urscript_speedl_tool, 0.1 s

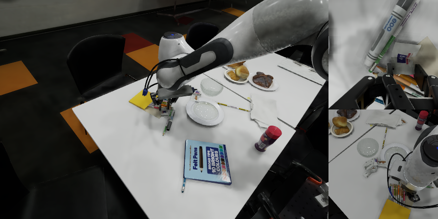R 50 580 587, 0 100 0, -97 0 -25, 38. Camera 603, 6 71 70, 100 -9 0

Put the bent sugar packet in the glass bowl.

speedl(in_tool([-0.041, -0.094, -0.138, 0.00, 0.00, 0.00]), a=5)
rq_move(254)
